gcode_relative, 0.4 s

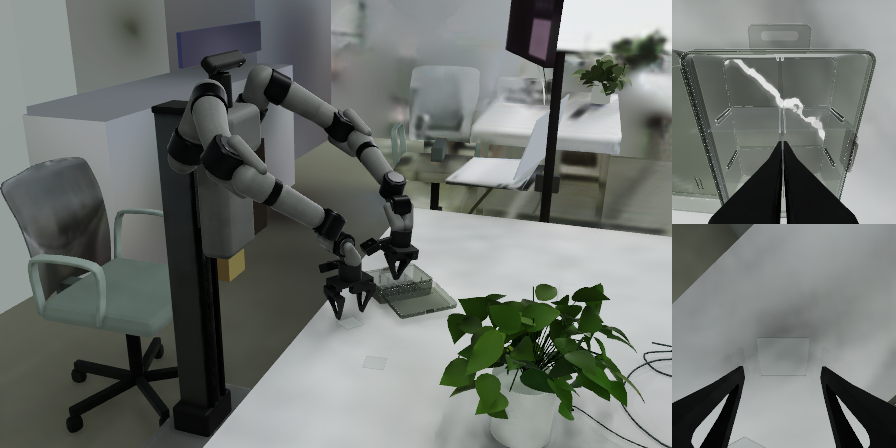R 416 -192 35, 1 0 -100, 58 81 0, 67. L 477 21 50, -7 -4 -100, -68 73 2, 1. Camera 904 -1660 829, -32 88 -34, 94 34 0

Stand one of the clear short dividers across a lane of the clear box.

T1 G91 G1 X0.0 Y0.0 Z0.0 A0.0 B0.0 C0.0 S68.3
T2 G91 G1 X-0.1 Y-0.5 Z-8.0 A0.0 B0.0 C0.0 S0.0
